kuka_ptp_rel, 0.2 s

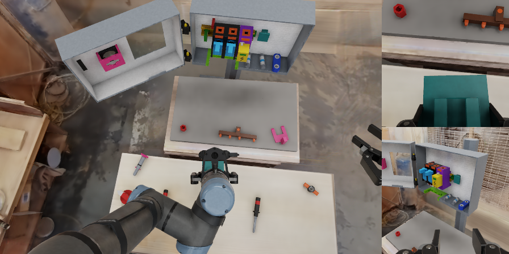R joints -76 -76 -148 21 109 -11, 451 -267 1210, 77 52 -37, 57 -82 5, 42. L joints -114 -115 -135 -2 98 -26, 416 43 874, 34 0 -94, 5 -100 2, 73. Camera 247 80 1769, 35 5 -94, 5 -100 -3

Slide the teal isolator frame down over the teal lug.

R: PTP_REL {A1 8.18, A2 -9.03, A3 -2.67, A4 17.34, A5 -8.91, A6 -1.63}
R: GRIP(42.0)
L: PTP_REL {A1 3.33, A2 4.45, A3 6.95, A4 -16.54, A5 -5.52, A6 2.30}
L: GRIP(32.9)
